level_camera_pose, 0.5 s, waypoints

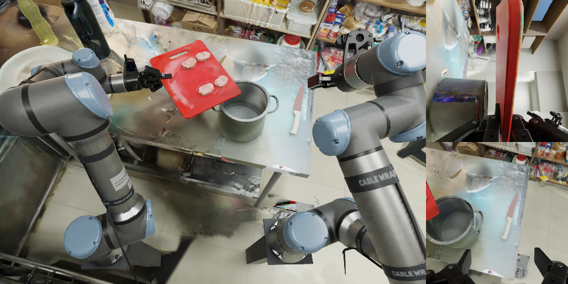R 340 594 497, 0 88 48, 100 -1 2, 88. L -167 798 708, 99 -1 15, -1 -100 0, 9. Camera 1022, 1 89 46, 100 -1 0
R585649374500588548600499502088 L458699427599499515499400500009

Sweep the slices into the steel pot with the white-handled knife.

L466701434600499508499400500000
